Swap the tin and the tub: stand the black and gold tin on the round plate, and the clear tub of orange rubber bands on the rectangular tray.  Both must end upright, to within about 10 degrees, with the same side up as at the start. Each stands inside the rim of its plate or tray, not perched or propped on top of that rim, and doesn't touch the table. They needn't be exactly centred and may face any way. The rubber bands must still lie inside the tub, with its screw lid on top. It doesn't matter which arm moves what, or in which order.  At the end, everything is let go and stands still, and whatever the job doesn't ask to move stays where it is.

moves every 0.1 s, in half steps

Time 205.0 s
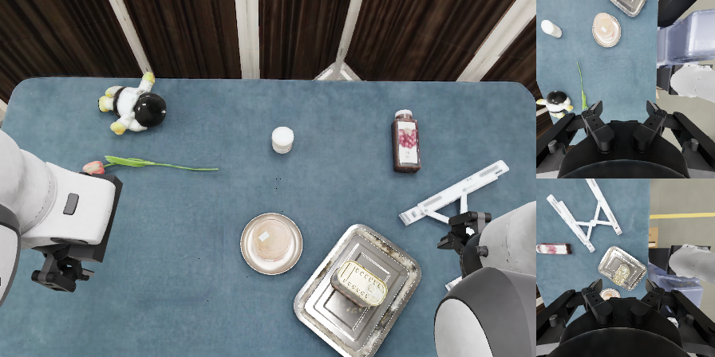C567 R561635269498600499491499400085e550548152 L436634283500600501489501401085e425549165

R492522502500508500500 L519516506
R482544505500516500500 L538534511
R472570506500526500500 L561552517
R464590506497532499500 L577570520
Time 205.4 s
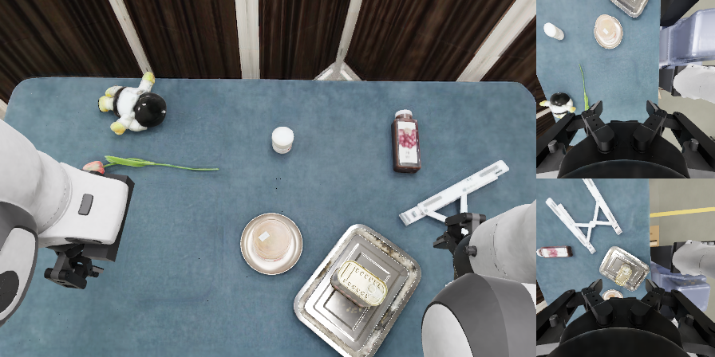C567 R559639270499600501484501401085e549548152 L440636285499600503488502401085e425548167

R463592507496532502500 L579576519
R464594508496532502500 L579580521495498498500
R466594509496532502500 L578580521495496498500
R466594509496534502500 L579580521495496498500
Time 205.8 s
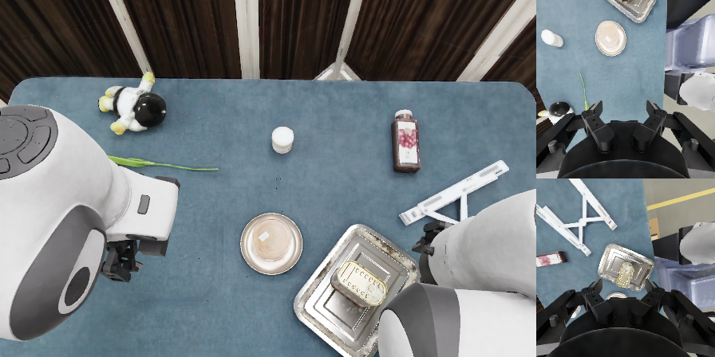C567 R554651271500600501470501404085e548546158 L451645288499600503487502401085e427545175

R468594508496534502500 L581580520494496497500
R470594507495534503500 L582580521494496497500
R472592506495534503500 L582578521495496496500
R476588506495532503500 L583576523496496497500
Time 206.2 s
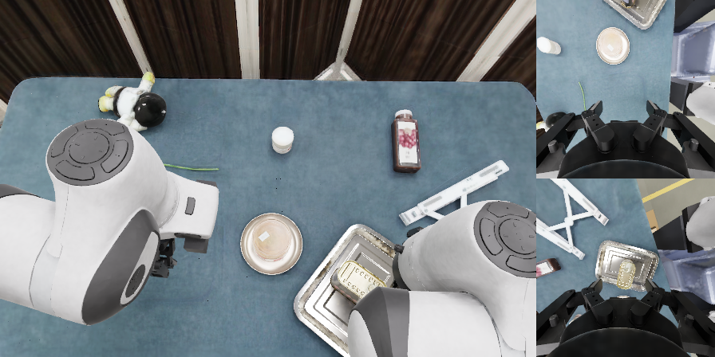C567 R550662272500600501456501410085e548543166 L461655290499600502488502401085e429542186

R478584505496530502500 L585576527495498498500
R481580503496528502500 L585574527495498498500
R485572501496524502500 L586578528494496497500
R487566500495520503500 L583580528494496497500
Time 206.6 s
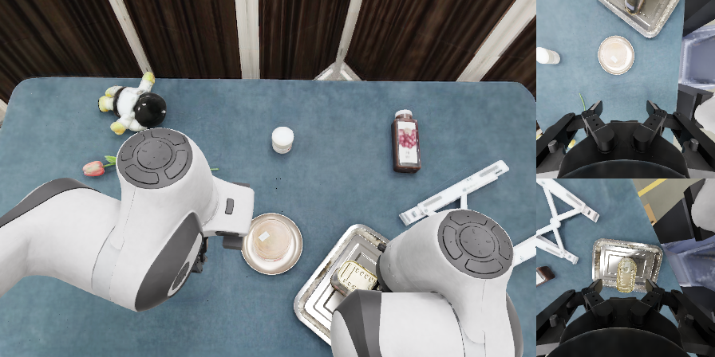C567 R547672273501600501447502415085e547541176 L472664293500600502488502401085e433541198

R488560500495518503500 L581582527495496498500
R491554500497514504500 L573586526
R493548499497512504500 L563584523
R494540497497510504500 L553578521
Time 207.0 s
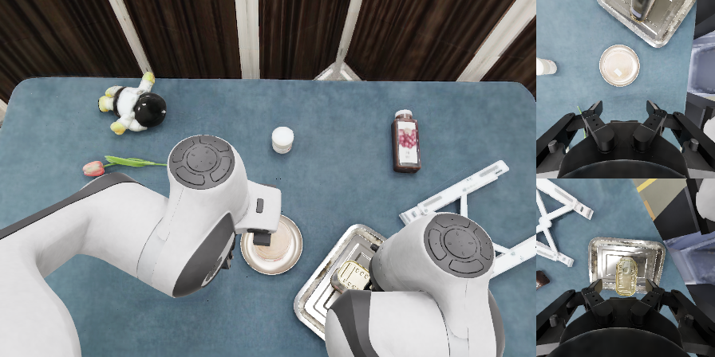C567 R547678274501600501443501418085e547541182 L482674296500600501489501401085e437541212

R495534496496508502500 L544566517
R495528496496508502500 L533558514
R495524496496506502500 L525548512
R495522496498506501500 L519542510
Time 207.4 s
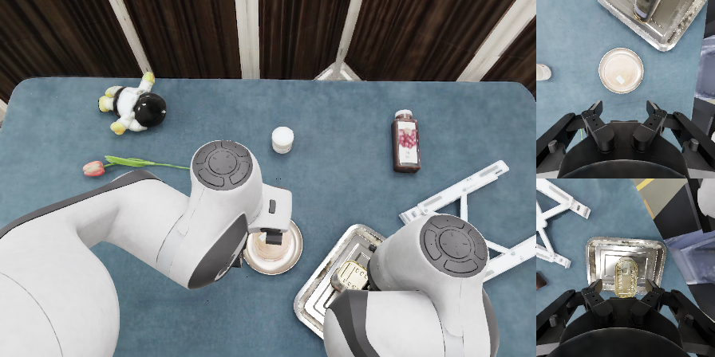C567 R546680274500600501442501418085e548540185 L486681297501600500489500401085e439543220

R496520497498506501500 L515536508
R496520497498506501500 L515534506
R497520495496506502500 L515534506
R497522495496506502500 L514534504
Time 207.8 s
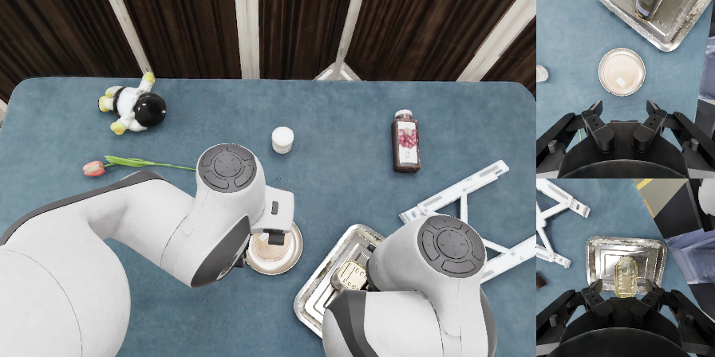C567 R546680274501600501442501419085e548540186 L487684298500600500489500401085e440544224

R497520495496506502500 L514534504
R498520496 L512528505
R498518496 L510522506
R498516496 L507518505
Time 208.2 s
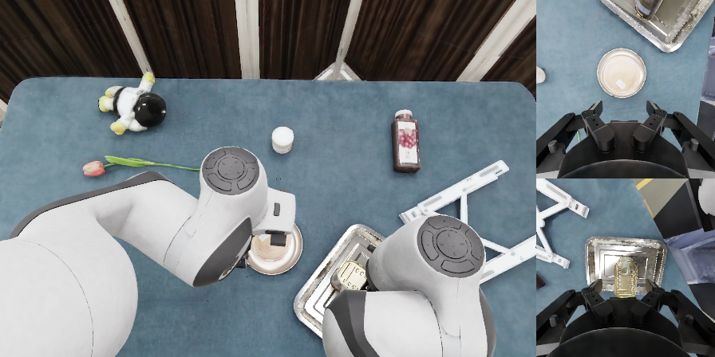C567 R546681274500600500442501419085e548540186 L487686298500600500489500401085e441545226

R498516496 L507514505
R498516496 L506514503
R498514496 L506514503
R496512497 L504512503
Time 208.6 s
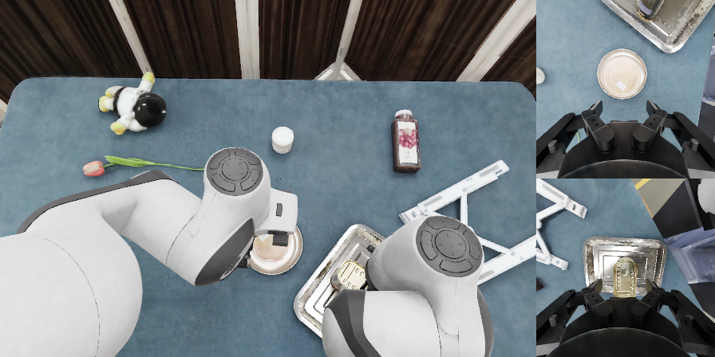C567 R546682273500600500440500420085e548540188 L488687298500600500489500401085e441546227

R497506499 L502508504
hold
hold
R499496503 L498496501
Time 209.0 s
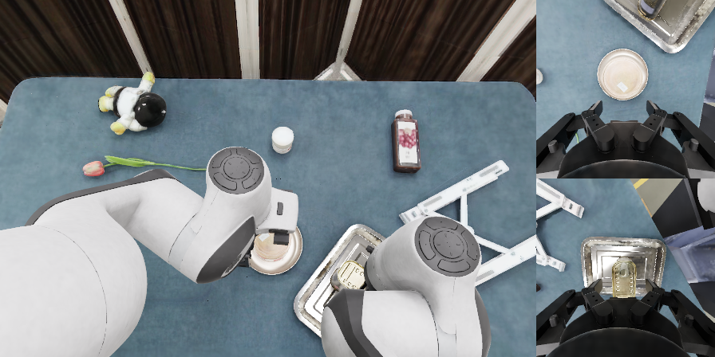C567 R546683273500600499440499420085e548540189 L489689299500600500489500401085e442546229

R499496503 L497494499
R499496503 L499496498
R501496502 L498496496
R501496502 L498496496
L496496497
L496496497
L496496497
L496496497
L496496497
L496496497
L496496497
L496496497
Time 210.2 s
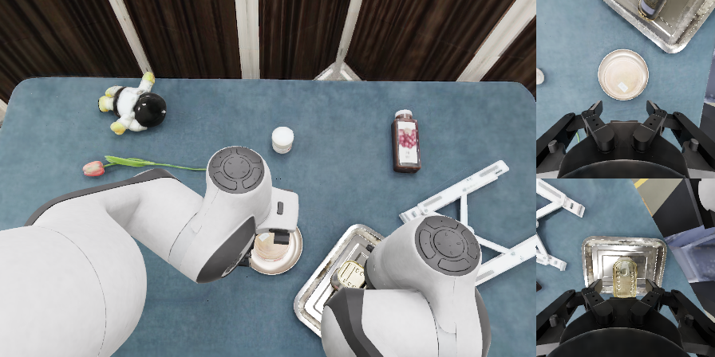C567 R546683273500600499440499420085e548540189 L489688299500600500489500401085e442546229

L496498497
L497500495
L497500495
L497500495
hold
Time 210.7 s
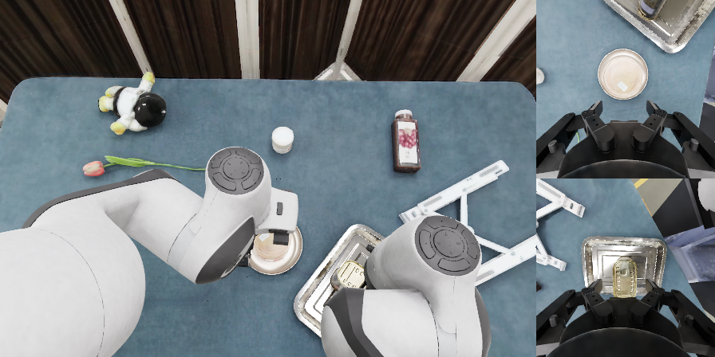C567 R546683273500600499440499420085e548540189 L488688298500600500489500401085e441546228

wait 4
R493506504 L501512506
R488516507 L500524513
R486528508 L500540513
R486540508 L500556513
R488552507500502500500 L507568512
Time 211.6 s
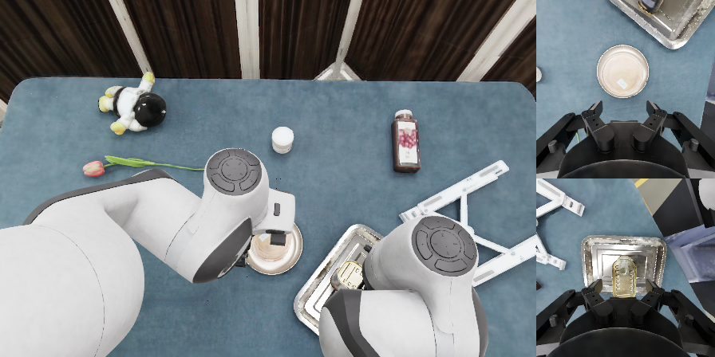C567 R545684274500600500440500420085e548540191 L487690299499600500489500401085e442547230

R491562505 L511576512
R494564501 L524572510
R497564499500502500500 L534564509
R498552501 L534548511
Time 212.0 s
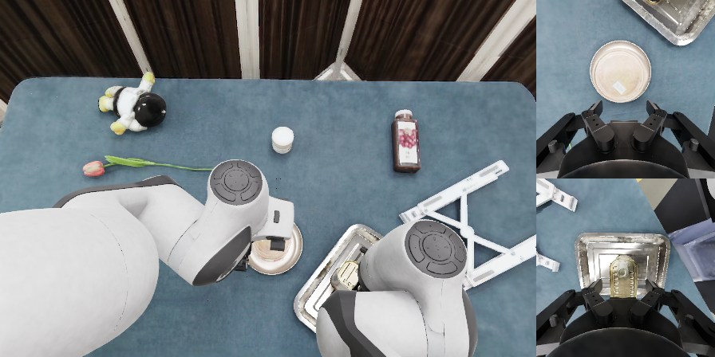C567 R544689274499600500438499421085e549541197 L487698298499600500489499401085e443549235

R500544500 L540534515
R497536499 L539524517
R497532499 L539518517
R497530499 L536518517
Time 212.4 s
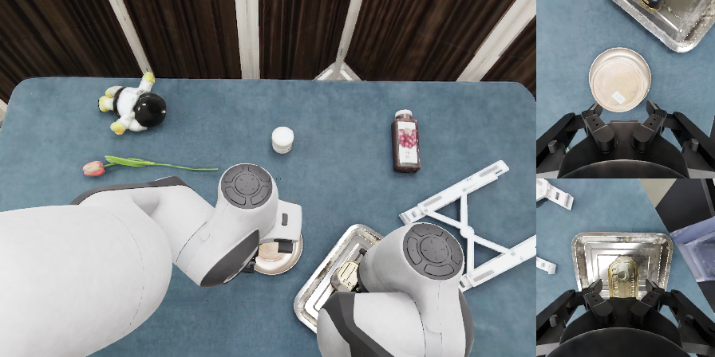C567 R544692274499600500438499422085e549541201 L491699297499600500489500401085e445550237

R497528499 L535520515
R497530499 L534520516
R497530499 L535522515
R496528497 L531522515
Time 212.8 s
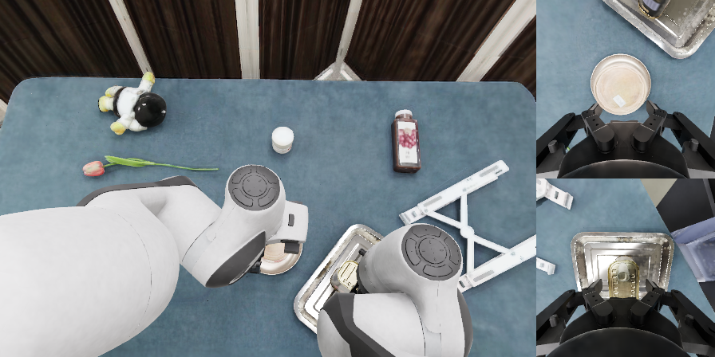C567 R545693274499600500438499422085e549542202 L494698297500600500489500401085e446551237

R496526497 L526522515
R496524497 L519522515
R497524499 L518522516
R497524499 L515522515
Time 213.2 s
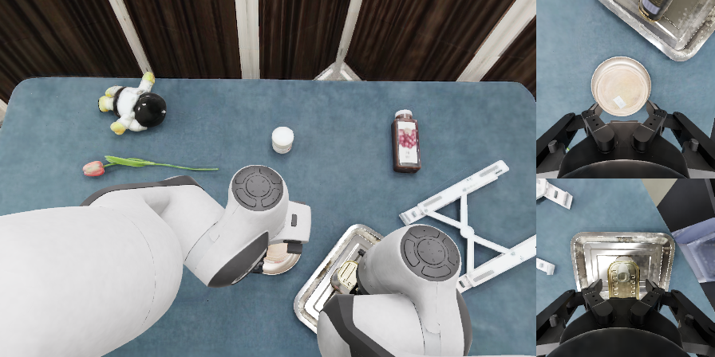C567 R545693274499600500438500422085e550542203 L495699297500600501489501401085e446551237

R496522497 L515522515
R496516497 L514522513
R497508499 L510518510
L506510506
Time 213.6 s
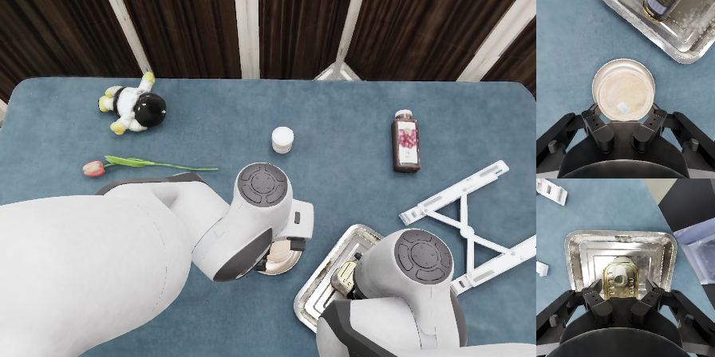C567 R544697273499600500438499421085e550543206 L496701298500600500489499401085e447553240

R500496504 L502502504
R500494504 L501496502
R500494504 L500492500
R500494504 L499492498
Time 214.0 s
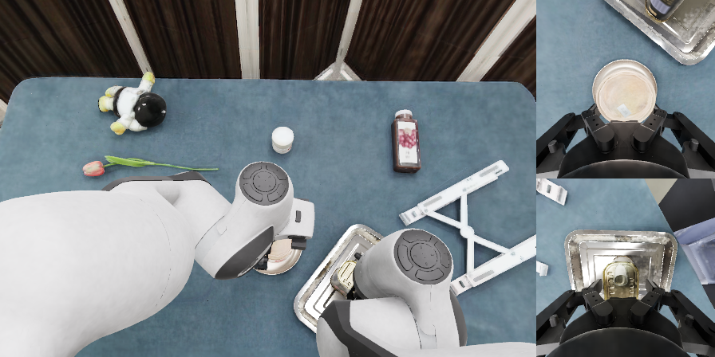C567 R544697273499600500438499421085e550543207 L497702299500600499489499401085e448554241

R502494504 L497492499
R501494502 L496492497
R502496499 L496492497
R501496497 L496492497
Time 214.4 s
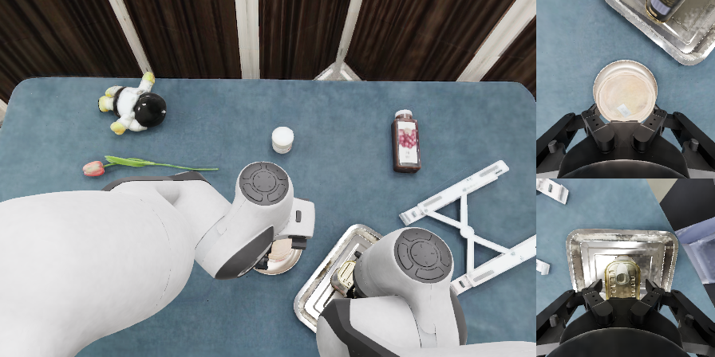C567 R544696274499600500438500421085e550543207 L497702299500600500489500401085e448554241

R501496497 L496494497
R501496497 L495494496
R501496497 L495496496
R501496497 L494498494
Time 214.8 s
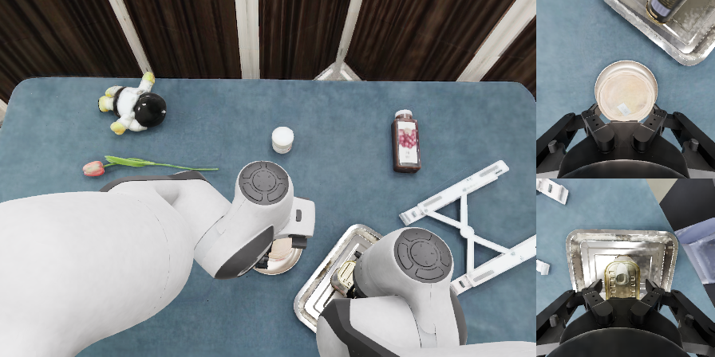C567 R544696274499600500438499421085e550543207 L497701300500600500489500401085e448553241

R502496499 L494500494
L496500493
L497502495
hold
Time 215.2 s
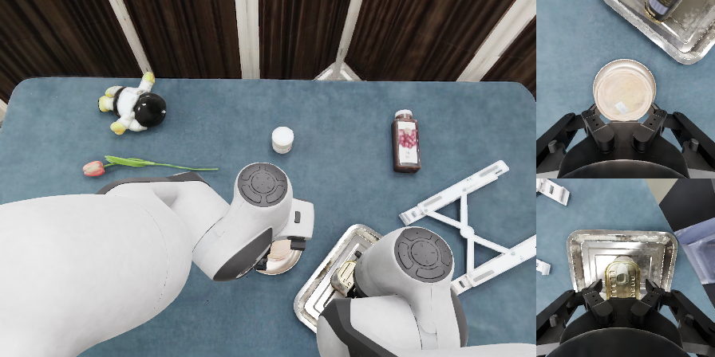C567 R544696274499600500438500421085e550542206 L496701299500600500489500401085e447553240

hold
hold
hold
R499502498500502500460 L501500502500500500460
R499502498500502500460 L501500502500500500460
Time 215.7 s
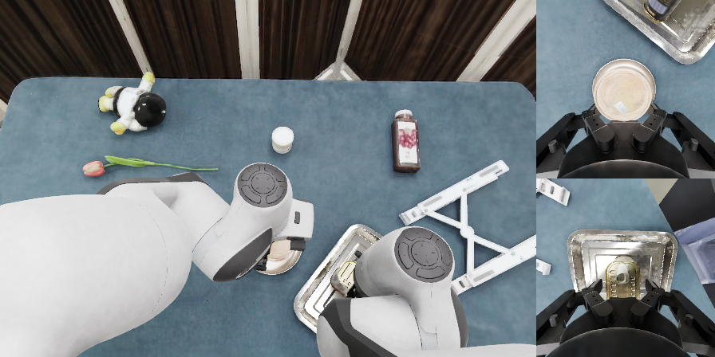C567 R544696274499600500438500421077e550542206 L496701299500600500489500401079e447553240

R499502498500500500460 L501500502500500500460
R499502498500500500460 L501500502500500500460
R499502498500500500460 L501500502500500500460
R499502498500500500460 L501500502500500500460
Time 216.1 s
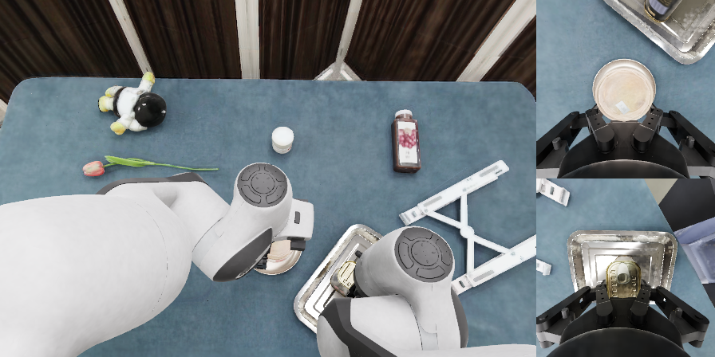C567 R544696274500600500438500421051e550542206 L496701299500600500489500401074e447553240

R499502498500500500460
R499502498500500500460
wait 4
R499480498 L501480502
R499458498 L501458502
R499420498 L503432501
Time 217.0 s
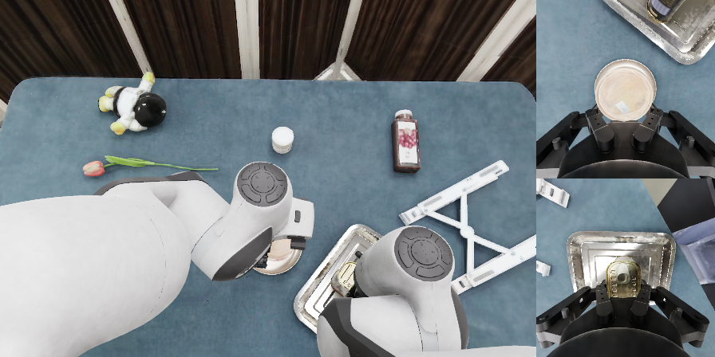C567 R544695273500600498438499422051e550542203 L496699299500600501489501401074e447552239

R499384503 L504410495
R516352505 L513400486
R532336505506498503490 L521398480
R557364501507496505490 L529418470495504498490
